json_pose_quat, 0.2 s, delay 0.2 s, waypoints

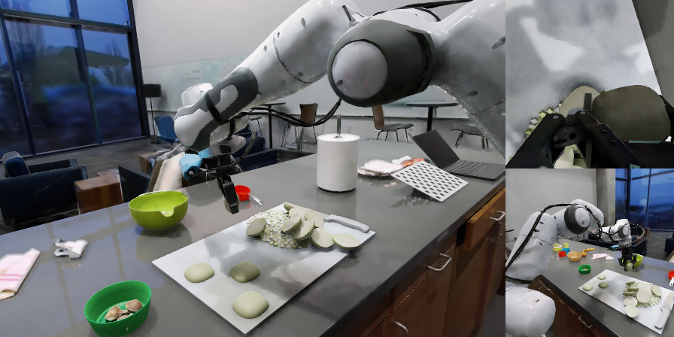R 706 19 103, -6 -22 -97, 91 -42 4, 62. Camera 51 507 429, 73 -64 -26, -67 -74 -4
{"arm": {"position": [0.706, 0.019, 0.103], "rotation": [0.077, 0.837, 0.534, -0.085], "gripper": 0.062}}

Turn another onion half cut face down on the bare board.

{"arm": {"position": [0.668, 0.052, 0.093], "rotation": [0.195, 0.758, 0.591, -0.196], "gripper": 0.048}}
